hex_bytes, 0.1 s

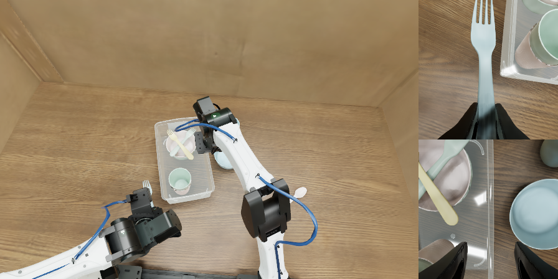R 16 777 397, -7 98 18, 98 4 17, 43. L -155 783 173, -4 82 57, 95 -15 28, 16. Camera 924, 2 88 48, 100 -2 0

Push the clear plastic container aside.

7E08068827F57ED8018B4800800800800800800FFF
